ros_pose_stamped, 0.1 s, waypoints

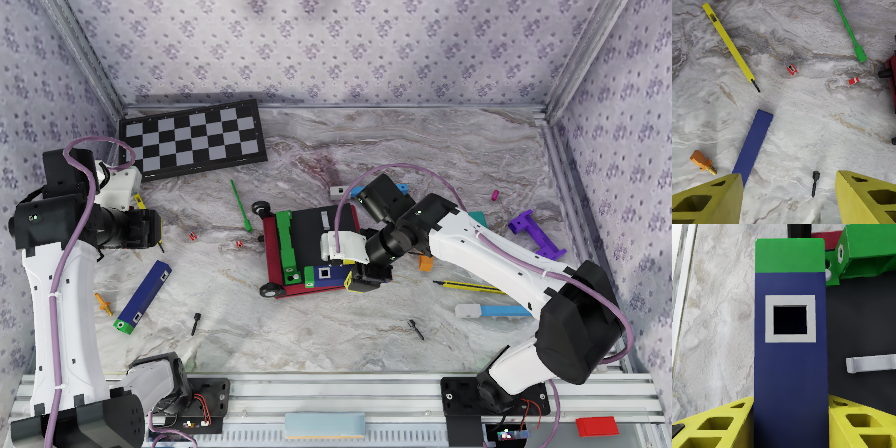R 195 -27 144, -6 54 -84, 100 9 -1, 30. L 228 339 257, 47 1 -88, 1 -100 0, 45. Camera -170 -2 953, 50 0 -86, 0 -100 0
right_pose: {position: {x: 0.1951, y: -0.0267, z: 0.1443}, orientation: {x: -0.649, y: -0.706, z: -0.188, w: 0.214}}
right_gripper: {position: 0.0303}
left_pose: {position: {x: 0.2277, y: 0.3387, z: 0.2568}, orientation: {x: -0.971, y: -0.007, z: -0.240, w: 0.002}}
left_gripper: {position: 0.0450}

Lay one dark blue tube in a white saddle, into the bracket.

right_pose: {position: {x: 0.2245, y: -0.0329, z: 0.1355}, orientation: {x: -0.644, y: -0.728, z: -0.144, w: 0.185}}
right_gripper: {position: 0.0174}
left_pose: {position: {x: 0.2281, y: 0.3387, z: 0.2568}, orientation: {x: -0.971, y: -0.009, z: -0.238, w: 0.004}}
left_gripper: {position: 0.0455}
